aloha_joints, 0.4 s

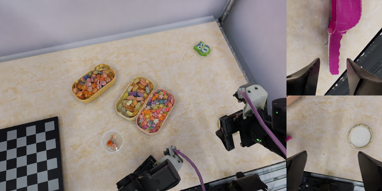R joints 0 47 57 -61 -6 -8, 203 -292 199, 62 11 -78, 18 -98 0, 86. L joints -71 97 67 -42 -4 -10, 114 -9 62, 15 -26 -95, -87 -49 0, 45. Camera 152 0 740, 36 -10 -93, -24 -97 1
[-1.243, 1.689, 1.161, -0.737, -0.071, -0.171, 0.53, 0.003, 0.824, 0.997, -1.060, -0.100, -0.138, 1.00]

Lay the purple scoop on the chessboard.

[-1.240, 1.745, 1.116, -0.626, -0.063, -0.146, 0.53, 0.003, 0.824, 0.997, -1.060, -0.100, -0.138, 1.00]
